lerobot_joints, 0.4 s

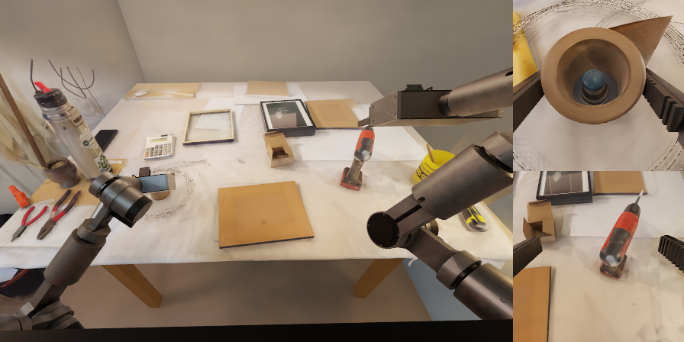R joints 166 -110 -74 -112 -33 130 -28, 580 -290 300, 76 0 -65, 0 -100 0, 92. L joints -111 -85 129 -114 15 99 -44, 639 324 37, 66 11 -74, 16 -99 0, 63. Torso joints 618. Base. Head 0 45. Camera 144 4 573, 72 -1 -69, -2 -100 -1
{"right_j1.pos": 165.7, "right_j2.pos": -110.3, "right_j3.pos": -74.5, "right_j4.pos": -112.4, "right_j5.pos": -32.8, "right_j6.pos": 129.7, "right_j7.pos": -28.1, "right_grip.pos": 100, "left_j1.pos": -111.2, "left_j2.pos": -85.4, "left_j3.pos": 129.3, "left_j4.pos": -114.4, "left_j5.pos": 14.5, "left_j6.pos": 99.2, "left_j7.pos": -43.8, "left_grip.pos": 68, "t1.pos": 618.4, "forward.pos": 0.0, "left.pos": 0.0, "turn_left.pos": 0.0, "pan.pos": 0.0, "tilt.pos": 45.0}

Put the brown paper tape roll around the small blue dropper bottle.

{"right_j1.pos": 165.7, "right_j2.pos": -110.3, "right_j3.pos": -74.5, "right_j4.pos": -112.4, "right_j5.pos": -32.8, "right_j6.pos": 129.7, "right_j7.pos": -28.1, "right_grip.pos": 100, "left_j1.pos": -111.2, "left_j2.pos": -85.4, "left_j3.pos": 129.3, "left_j4.pos": -114.5, "left_j5.pos": 14.5, "left_j6.pos": 99.5, "left_j7.pos": -43.8, "left_grip.pos": 61, "t1.pos": 618.4, "forward.pos": 0.0, "left.pos": 0.0, "turn_left.pos": 0.0, "pan.pos": 0.0, "tilt.pos": 44.9}
